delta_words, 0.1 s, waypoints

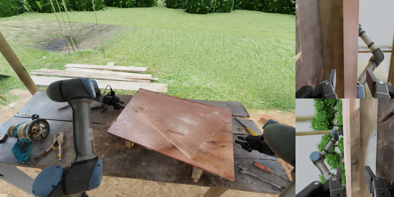R 556 740 469, -92 4 39, 4 100 -2, 37. L -197 759 794, 92 1 -39, 1 -100 0, 49. Camera 844, 0 65 76, 100 0 0

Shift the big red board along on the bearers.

R down 4 tipaway 1 tipleft 1 open 1 L down 3 away 1 tipright 1 close 1
